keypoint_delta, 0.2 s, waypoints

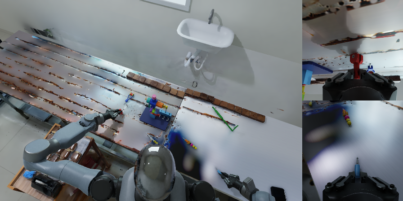R 462 1219 273, -37 71 60, 85 0 52, 12. L -208 1190 716, 59 50 63, -73 0 68, 14. Camera 1229, 1 83 56, 100 -2 0

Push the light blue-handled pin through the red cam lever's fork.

R500499501511498507490498494 L500498500510500492491499510
